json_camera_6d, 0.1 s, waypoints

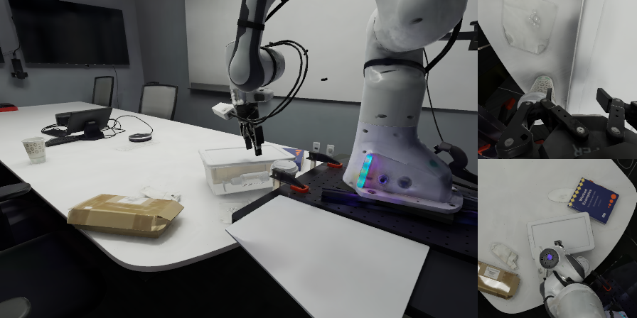R 51 -27 886, 17 91 38, -35 -30 89, 76. Camera 431, 0 -94 -33
{"arm": {"position": [0.051, -0.027, 0.886], "rotation": [-0.922, 0.278, -0.270, -0.351, -0.301, 0.887], "gripper": 0.076}}

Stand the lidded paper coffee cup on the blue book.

{"arm": {"position": [0.069, 0.004, 0.821], "rotation": [-0.721, 0.677, -0.146, -0.447, -0.294, 0.844], "gripper": 0.088}}
